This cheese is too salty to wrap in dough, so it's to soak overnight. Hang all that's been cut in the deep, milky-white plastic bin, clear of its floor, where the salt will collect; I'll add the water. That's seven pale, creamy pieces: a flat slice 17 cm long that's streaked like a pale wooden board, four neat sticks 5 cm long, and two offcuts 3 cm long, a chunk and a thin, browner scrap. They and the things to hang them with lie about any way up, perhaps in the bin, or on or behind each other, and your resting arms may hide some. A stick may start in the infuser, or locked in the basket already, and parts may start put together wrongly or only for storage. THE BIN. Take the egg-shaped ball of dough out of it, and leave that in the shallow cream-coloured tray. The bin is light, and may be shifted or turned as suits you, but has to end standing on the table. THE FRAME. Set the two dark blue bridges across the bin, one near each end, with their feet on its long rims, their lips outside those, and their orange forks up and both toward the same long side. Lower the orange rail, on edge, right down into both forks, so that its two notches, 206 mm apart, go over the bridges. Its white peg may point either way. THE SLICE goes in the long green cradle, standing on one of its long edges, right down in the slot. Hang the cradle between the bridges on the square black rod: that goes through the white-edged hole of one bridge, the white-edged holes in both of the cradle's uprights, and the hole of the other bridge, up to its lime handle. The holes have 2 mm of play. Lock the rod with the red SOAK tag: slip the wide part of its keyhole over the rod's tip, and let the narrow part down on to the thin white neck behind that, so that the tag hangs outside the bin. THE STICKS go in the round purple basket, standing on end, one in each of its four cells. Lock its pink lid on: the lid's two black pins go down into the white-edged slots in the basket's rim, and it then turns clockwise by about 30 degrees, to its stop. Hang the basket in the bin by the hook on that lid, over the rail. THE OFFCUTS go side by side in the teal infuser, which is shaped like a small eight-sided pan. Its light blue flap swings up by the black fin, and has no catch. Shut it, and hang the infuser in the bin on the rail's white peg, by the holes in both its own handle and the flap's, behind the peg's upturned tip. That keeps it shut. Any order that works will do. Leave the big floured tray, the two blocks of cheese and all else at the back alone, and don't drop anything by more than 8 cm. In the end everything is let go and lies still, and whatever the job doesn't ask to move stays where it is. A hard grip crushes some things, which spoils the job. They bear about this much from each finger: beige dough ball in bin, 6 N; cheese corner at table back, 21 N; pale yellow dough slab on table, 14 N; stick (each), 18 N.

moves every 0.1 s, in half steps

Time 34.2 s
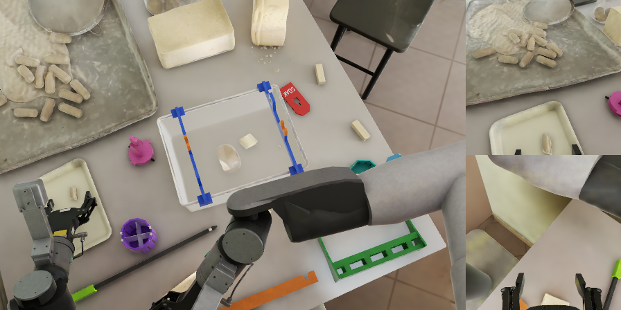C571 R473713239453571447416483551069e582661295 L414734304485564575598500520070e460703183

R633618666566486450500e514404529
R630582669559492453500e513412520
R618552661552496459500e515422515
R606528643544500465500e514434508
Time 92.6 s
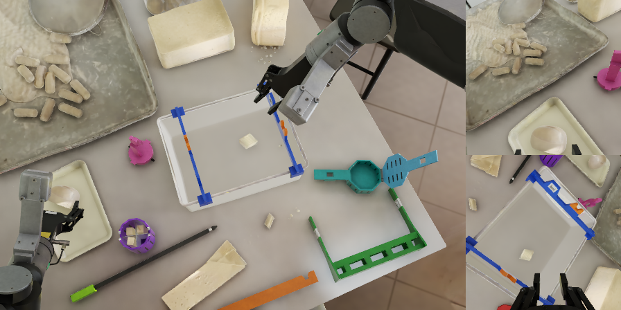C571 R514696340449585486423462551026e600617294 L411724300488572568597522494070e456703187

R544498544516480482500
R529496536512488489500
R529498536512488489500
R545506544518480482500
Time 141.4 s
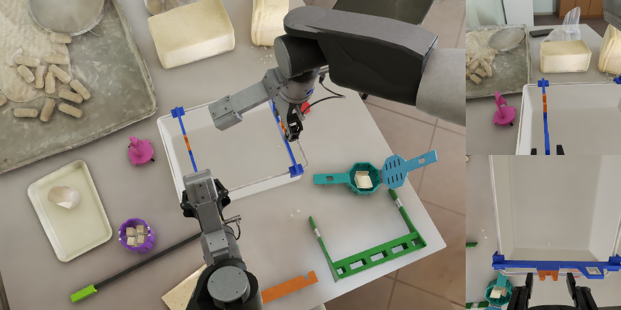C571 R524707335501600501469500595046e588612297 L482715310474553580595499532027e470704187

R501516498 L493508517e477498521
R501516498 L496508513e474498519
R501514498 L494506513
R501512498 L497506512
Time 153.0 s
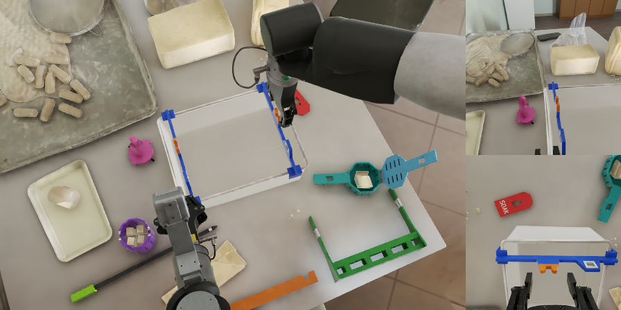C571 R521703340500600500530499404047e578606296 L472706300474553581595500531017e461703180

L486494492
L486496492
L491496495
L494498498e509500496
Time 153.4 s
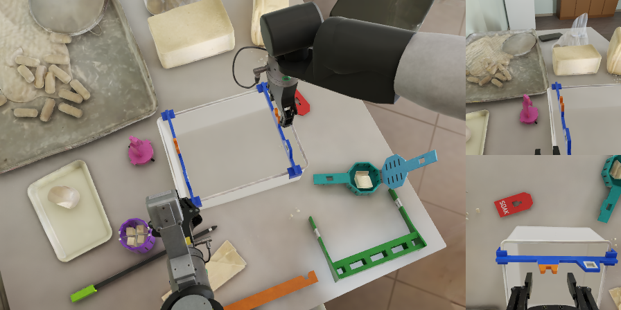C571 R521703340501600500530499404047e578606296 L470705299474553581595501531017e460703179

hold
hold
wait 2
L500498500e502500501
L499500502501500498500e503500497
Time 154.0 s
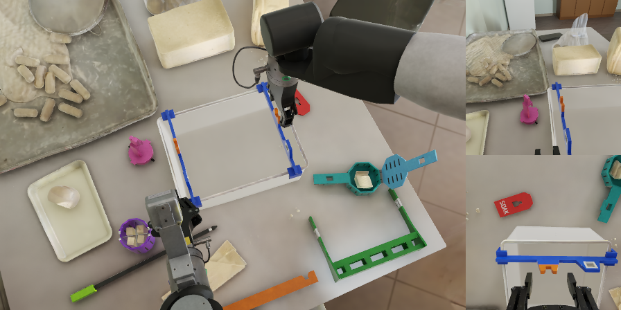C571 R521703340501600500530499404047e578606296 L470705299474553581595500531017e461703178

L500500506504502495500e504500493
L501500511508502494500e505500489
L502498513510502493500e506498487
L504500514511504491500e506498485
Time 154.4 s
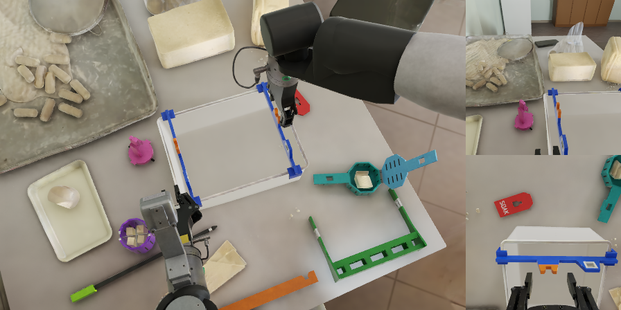C571 R521703340501600500530499404047e578606296 L470704301477550584596495529017e462703176

L502498515513504489500e507498481
L501498517515506490500e508498479
L501494517517508492500e509496478
L502490515518510495500e509496476
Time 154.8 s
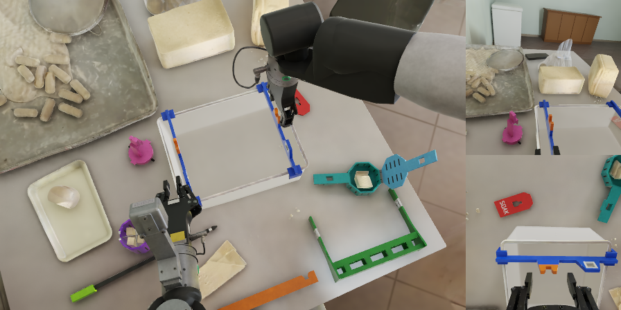C571 R521703340501600500530499404047e578606296 L472701305486539591596484521017e464702171

L502486513520512495500e510494474
L503486511520514497500e512494472
L506484508520516502500e513492470
L510482501522518504500e513492468
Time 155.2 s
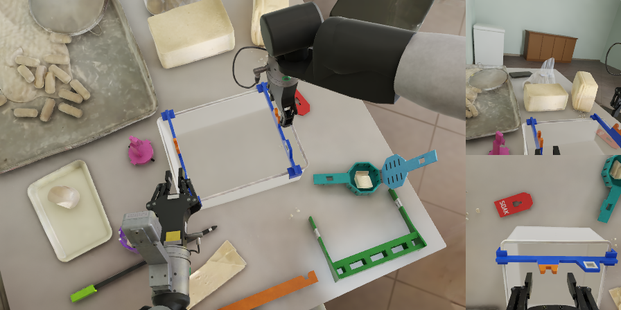C571 R521703340501600500530499404047e578606296 L474696308498523597598482507017e466701166

L516486494521522506500e512490466
L521490485519524512500e512488466
L527498479518528516500e512488466
L536506471516530517500e512486466
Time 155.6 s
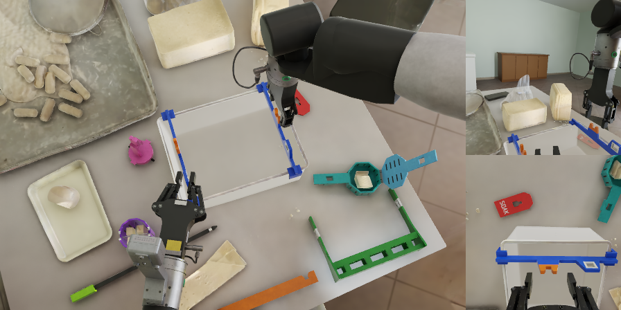C571 R521703340501600500530499404047e578606296 L480692305516508598598492484017e468699159

L538516461511532520500e512486466
L545526453508534523500e511486468
L547536445505536524500e511484468
L549548437503538526500e511484470
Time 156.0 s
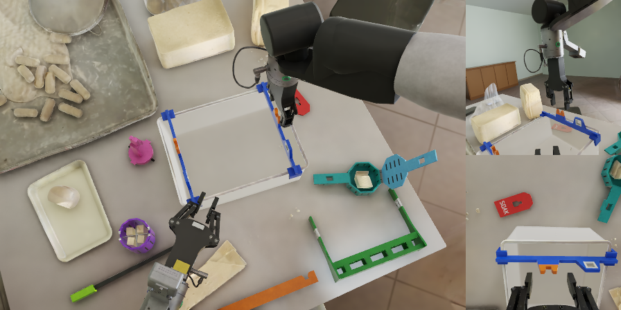C571 R521703340501600500530499404047e578606296 L490697294541506591591510459017e470696153

L547558430500536527500e509484469
L545568424497536526500e508484471
L541574416492538527500e510484474
L533576414490536526500e509484476
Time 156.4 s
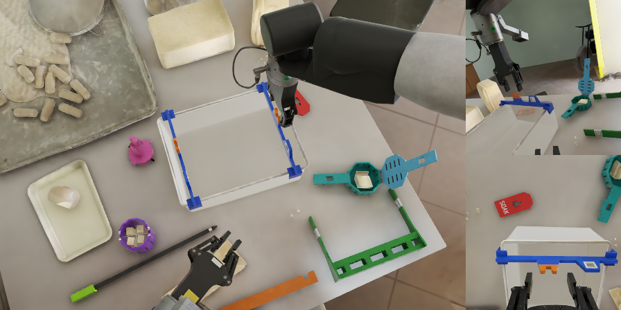C571 R521703340501600500530499404047e578606296 L500710278562518576572526435017e472693148

L527574414489534524500e509486478
L523574415488532521500e507486481
L515568419488528519500e505486483
L510562424487524517500e505488483
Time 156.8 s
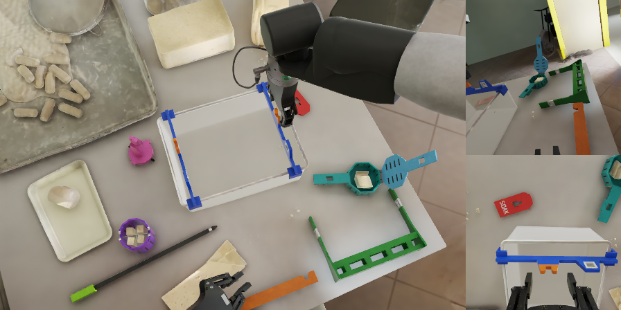C571 R521703340501600500530499404047e578606296 L505722263572532561553530421017e473690144

L505554433488522513500e504490487
L503542445490518512500e503492490
L501532461493512508500e502494492
L501518475496506505500e502496494
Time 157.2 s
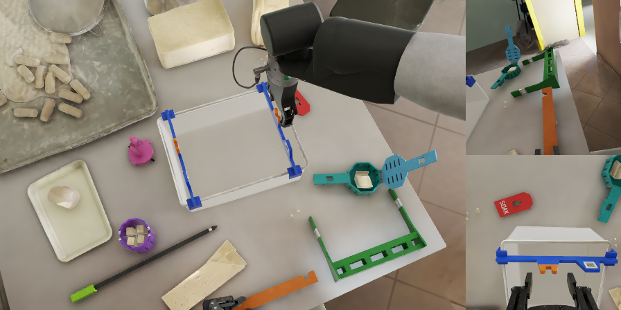C571 R521703340501600500530499404047e578606296 L506731252576543548540528413017e474689142

L499510487e501498496
L500504494
hold
hold
hold
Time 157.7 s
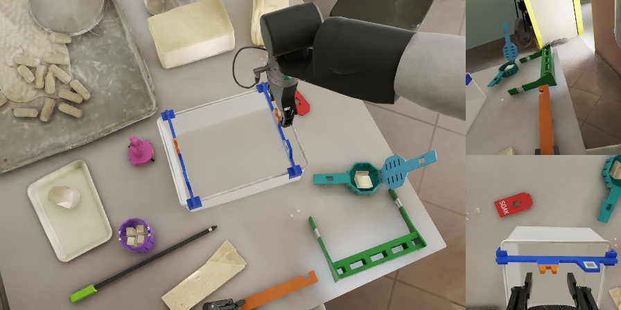C571 R521703340501600500530499404047e578606296 L505732251576544548539528412017e474688142

L505504504498502499524
L512508508499502498524
L518510511499500498516e461504505
L519512512e451502503
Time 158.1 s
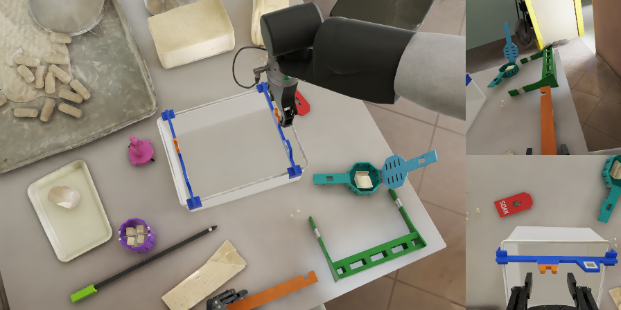C571 R521703340501600500530499404047e578606296 L507732252577543548540527412040e472689143

L522516509
L524514511
L521510512e482508511
L512506508e473504507
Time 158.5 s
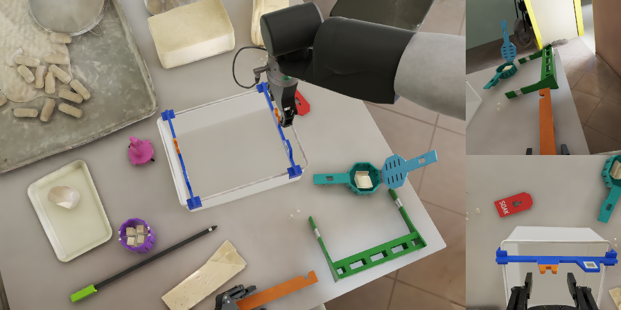C571 R521703340501600500530499404047e578606296 L511735254577543547539527412040e468690144

L510508503
L510508507
L512508508
L512506510e491506510
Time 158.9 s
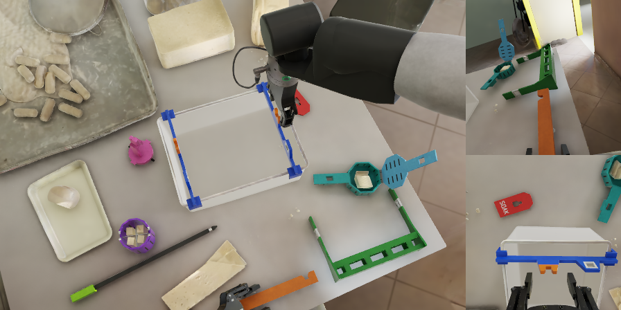C571 R521703340501600500530499404047e578606296 L513736256577543547539527412040e466691145

L512506508e488506511
L509506505
L505504504
hold
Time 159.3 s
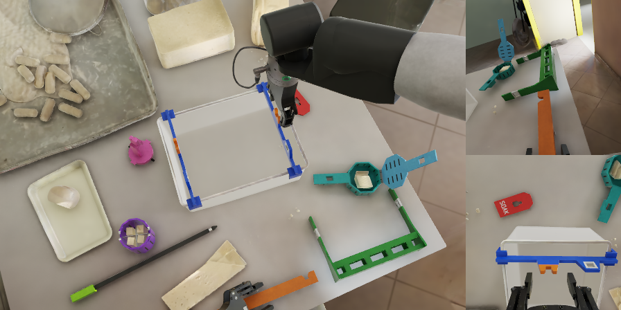C571 R521703340501600500530499404047e578606296 L515737256577543547539527412040e465691146

hold
hold
hold
L500502500499500498460
L500502500498500499460
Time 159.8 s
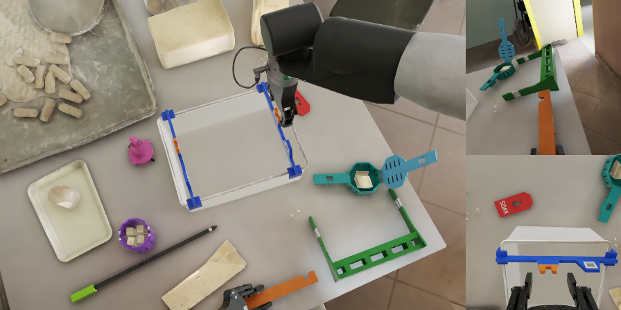C571 R521703340501600500530499404047e578606296 L515737257577543547539526412026e465691146

L500500500500500500473
L500500500500500500478
L500500500500500500478
L500500500500500500478
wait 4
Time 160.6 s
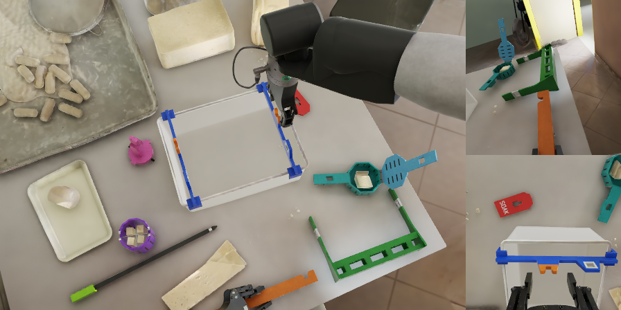C571 R521703340501600500530499404047e579606296 L515737257577543547539526412024e465691146

R487500488495510511476 L500476500
R474498476491522522476 L500452500
R469498470490526526485 L498448506494494492490
R470498466488524526500 L497460510490488485490
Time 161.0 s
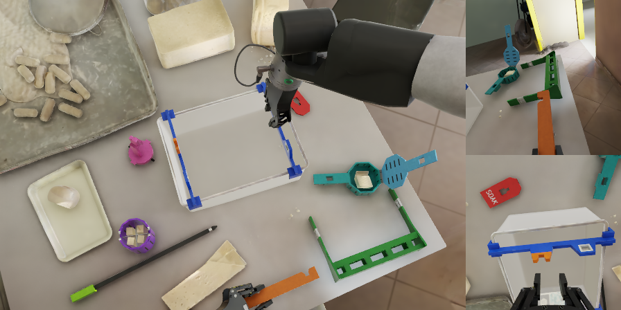C571 R517703337488599496517498402025e584608296 L515731257577543547541523412024e465691145

R468498466488524528500 L497478512486484483490e504496495
R468498468488526528500 L499488512486484483490e504496495
R472500467486528525500 L499494510486484483490
R475500466487528523500 L499494510485484481490
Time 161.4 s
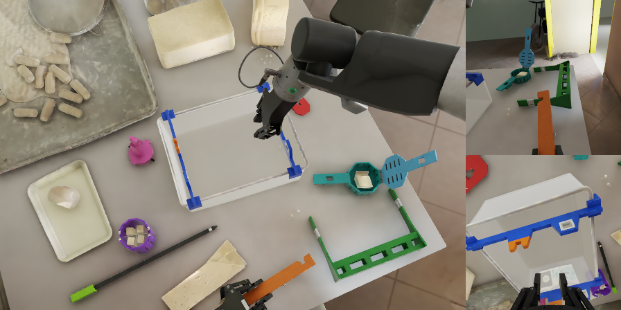C571 R510702330466594492497490401025e595615295 L514728260576538552554506416024e468690144

R478502467486530519500 L497496512485484481490
R481502465485530516500 L497496512485484481490
R485504466484532512500 L497496512484482483490
R489506468483532508500 L494496513484482483490
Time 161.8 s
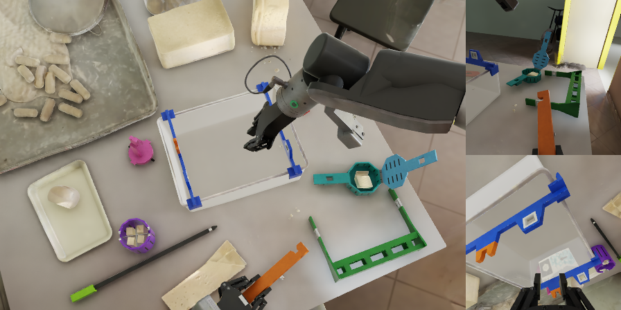C571 R506702324455589492475479406025e603621294 L513728262574535557564489424024e473690144

R492508469482532505500 L496492513485484481490
R496510470481532501500 L496494513487482482490
R500510471482532499500e510494495 L496496513486482483490
R498508470482532499500e508486494 L497496510485484481490e514496496
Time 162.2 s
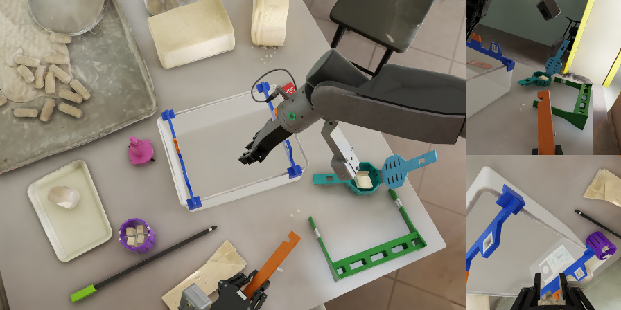C571 R505704318452587491453466418025e606623293 L513727264571532563570472434024e479690144

R503508476484532499500 L497494512485484481490e509496496
R501508475484532499500 L497496510484484483490
R501510473482532497500 L499494512485484481490
R500510471480530496500 L496492513485482481490
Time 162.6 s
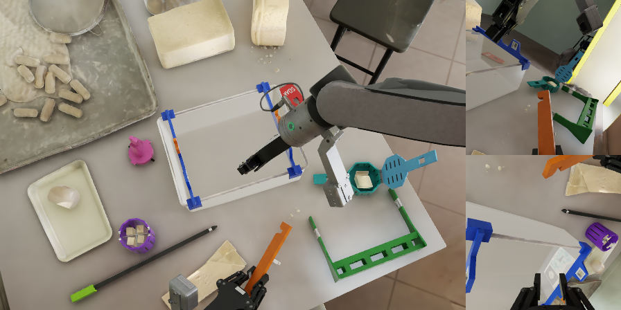C571 R505705313451587491437458435025e607622292 L512726266569530566572458445024e482689144

R503510468479530494500 L496492513486482483490e509496496
R506512464478528491500 L496492513486482483490e502496494
R507514460476524491500 L499494510484486483490
R510516459474522488500 L499492510485484481490
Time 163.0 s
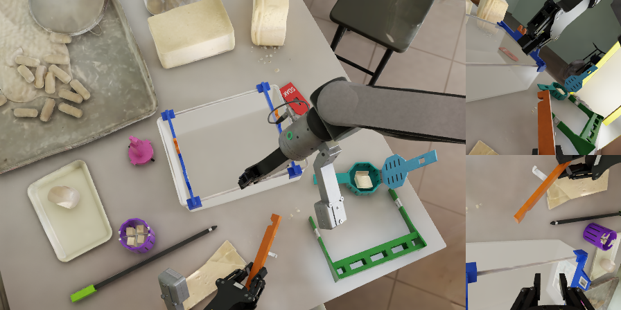C571 R506708305454587485422452460025e607621292 L511726269563530571571441462024e485688143

R511516455473520486500 L496490513487482482490
R511516455471518485500 L496492513487484482490e505496497
R511518453471516483500 L496492513487484482490e495498496
R513520456471516483500 L499494510486486483490
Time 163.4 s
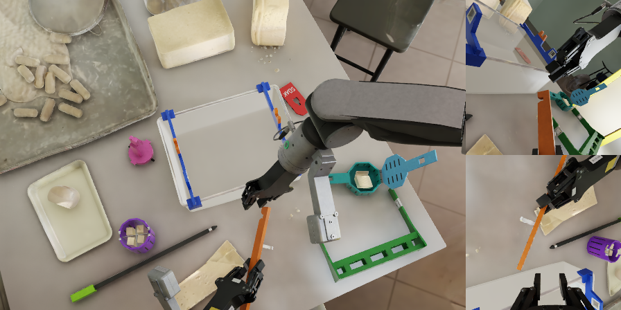C571 R509711295460587471413454481025e605621293 L510725272558531576567429478024e488688143

R508512473482508489500 L500492506493490490490
R508514479484508489500 L498492508494490492490e493500496
R508512473482510491500 L496494507491490489490e485502496
R510514472482510491500 L502494507493494490490
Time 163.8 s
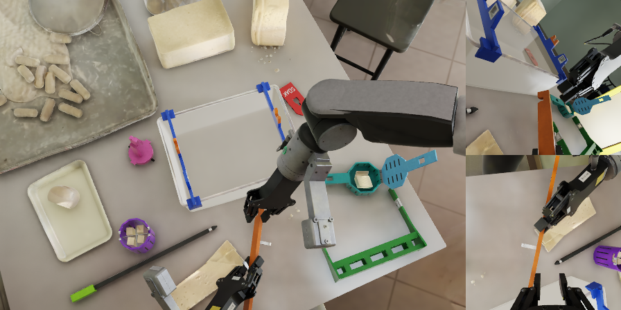C571 R510713289464585463409458493025e602621294 L510725273555532577562423488024e489687143

R505510483490506493500 L500494506497496495490
R504510487492504493500 L500492506497494495490e485502496
R504508485490504493500 L499494504495494494490e477502493
R506510487492504493500 L501494502497498495490
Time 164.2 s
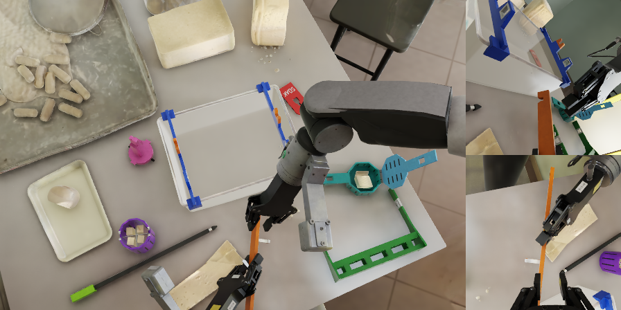C571 R511714286466584458408462499025e601621295 L510725274553532579560420493024e488687143

R503508488493504496500e502516501 L501492504497496495490
R504508487491506495500e504516501 L498494506497496495490
R502504486490506497500 L499494504497496495490e478504498
R503504488493504496500 L499496504497496495490e468504495
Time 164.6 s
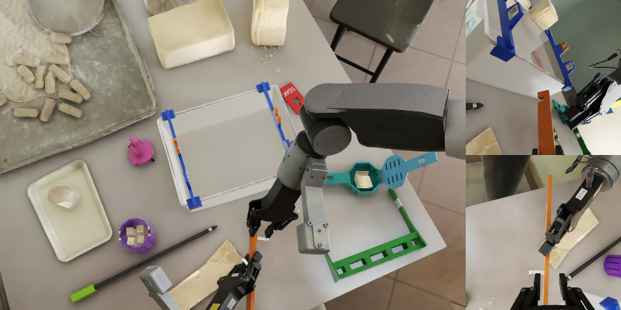C571 R512715283467582454407464504025e601623295 L509725274551533579557418497024e487687143

R502504494495504496500 L501496502
R501504498 L501494502
L499496502
L500496500
L502496501
L501496502
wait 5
R496516493501500498500
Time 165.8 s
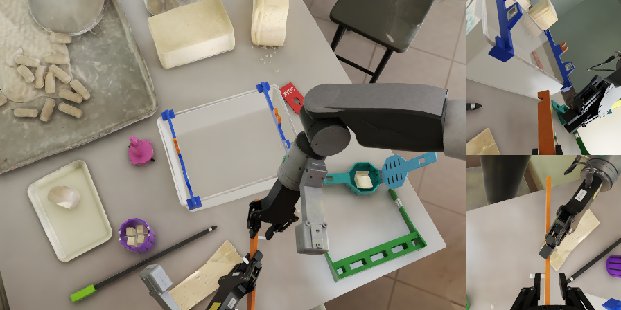C571 R512715282467582453406466506025e601623295 L510724275552532579556417497024e485688143

R490528485499500496500
R492524483
R494520486
R493520490
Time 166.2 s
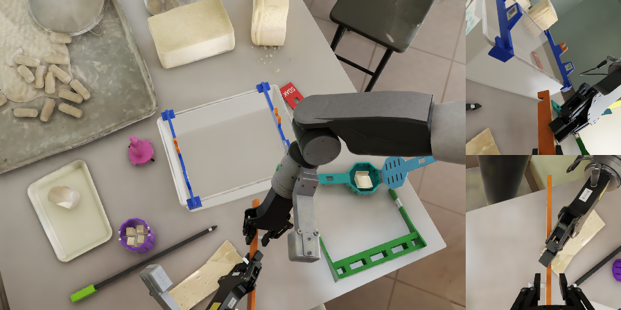C571 R510720280469583453406468506025e598625297 L510724275552532579556417497024e485688143

R493518488
R498510493
R497508495
R495508494
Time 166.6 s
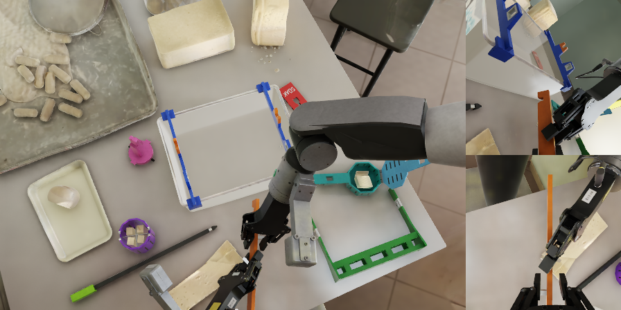C571 R509723278469582453406468506025e596626297 L510724275552532579556417497024e485688143

R496512493
R496512493
R496510493
R497506497
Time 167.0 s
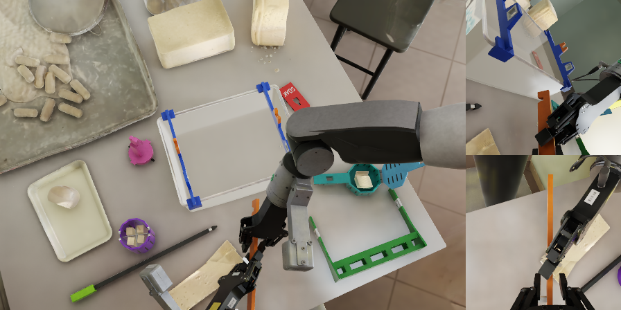C571 R508725277469582453406468506025e595627298 L510724275552532579556417497024e485688143

hold
hold
hold
hold
R500500500502500499475
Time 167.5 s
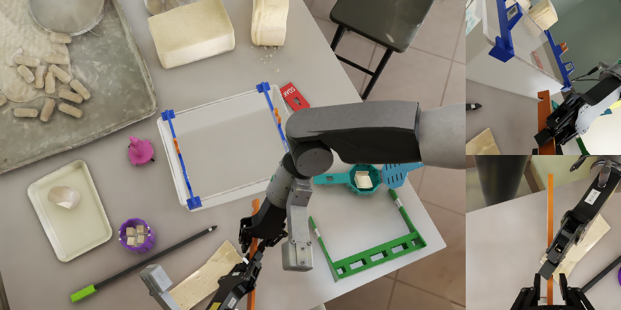C571 R509725277469583453405468506019e595627298 L509724275552532579556417497024e485688143

R500500500501500498475
R498496499500500500487
R498496499499500502494
R498498499500500500493
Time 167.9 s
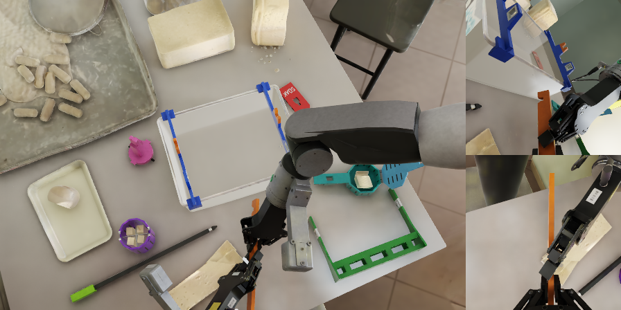C571 R509725277469583453405468506007e595627298 L510724275552532579556417497024e485688143

R500498500500500500493
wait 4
L501500498500500500540
L501500498500500500540
L498502499500498500540
L498502499500498500522
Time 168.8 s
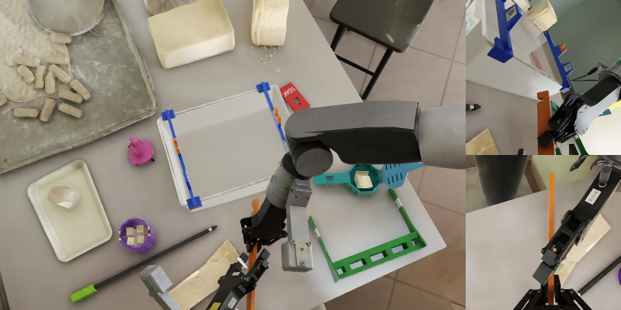C571 R508725277469583453405468506007e595627298 L510724275551532580556417497065e485688143

L498502499498500501508
L500502500
hold
hold
